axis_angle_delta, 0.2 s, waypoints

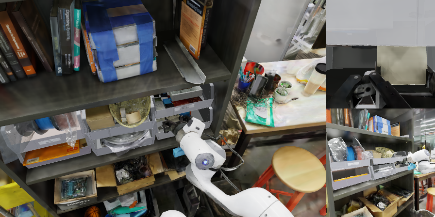R 541 -193 483, 92 5 -38, -5 100 1, 58. Camera -108 35 1329, 63 -18 -75, -28 -96 0

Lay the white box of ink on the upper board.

position: -0.6 0.1 1.0; rotation: 0.05 0.98 -0.18 18.5; gripper: 2.0
